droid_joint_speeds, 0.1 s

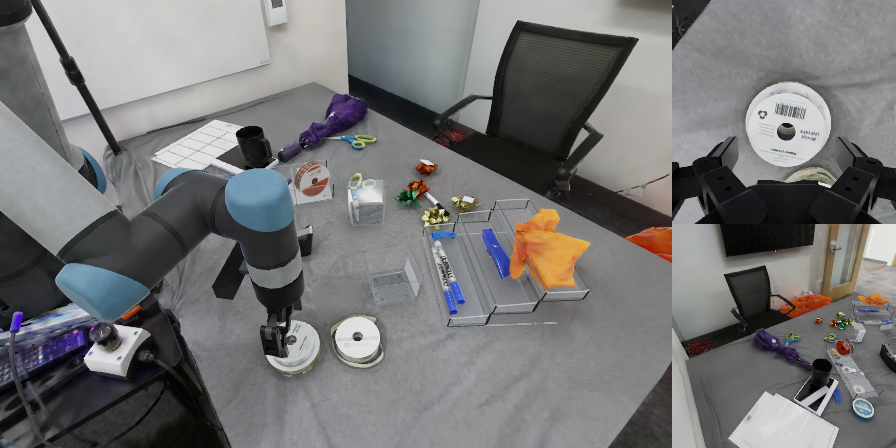R joints -241 -67 115 -138 -92 164, 365 -401 78, -3 -1 -100, 70 71 -3, 85. Camera 273 -731 613, 39 63 -67, 82 -57 -6

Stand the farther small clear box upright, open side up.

[0.12, 0.04, -0.11, 0.09, -0.02, -0.15, 0.00]
